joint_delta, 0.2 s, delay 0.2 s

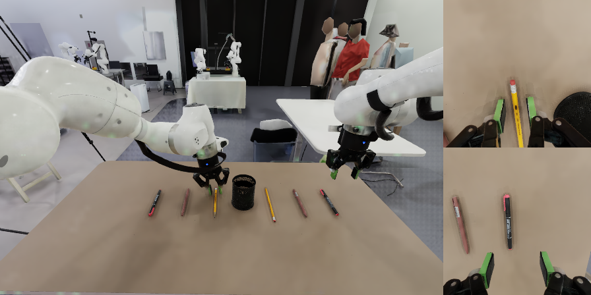R joints 5 6 -6 -117 1 124 0, 571 -421 123, -1 0 -100, 0 -100 0, 61. L joints -21 37 -10 -89 -3 131 -27, 617 21 18, 0 -18 -98, 0 -98 18, 29. Camera -9 -8 534, 89 1 -46, 1 -100 0

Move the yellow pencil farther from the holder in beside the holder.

R500500500500500500500499 L477453520549543379464531
